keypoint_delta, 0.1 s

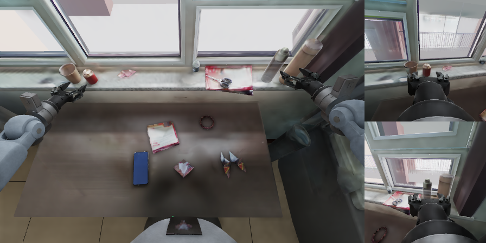R 442 573 499, -17 38 91, 98 0 18, 81. L -479 654 496, 16 38 91, 99 0 -17, 77. Camera 906, 0 91 43, 100 1 0

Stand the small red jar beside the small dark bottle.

R500500500504500501495500499 L501505513499501499499501499
